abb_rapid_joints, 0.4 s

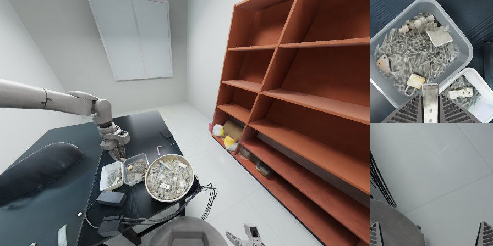R joints -105 -2 6 -117 1 -32 5, 203 -283 -177, 50 -2 -87, 0 -100 2, 119. L joints -86 63 162 -102 -21 11 -60, 451 408 156, -3 2 -100, -98 18 3, 18. Base. Camera 48 23 675, 84 1 -54, 1 -100 0
T_ROB_R: MoveAbsJ [-104.8,-2.2,6.1,-117.0,1.4,-32.3,4.5], vmax, fine, tool0;
T_ROB_R: g_MoveTo 119.0;
T_ROB_L: MoveAbsJ [-86.2,63.3,161.7,-102.2,-20.7,10.8,-60.3], vmax, fine, tool0;
T_ROB_L: g_MoveTo 18.2;
Set_base [0.0,0.0,0.0];

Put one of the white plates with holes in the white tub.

T_ROB_L: MoveAbsJ [-85.4,73.3,164.3,-93.7,-11.7,-0.1,-58.8], vmax, fine, tool0;
T_ROB_L: g_MoveTo 0.0;
Set_base [0.0,0.0,0.1];
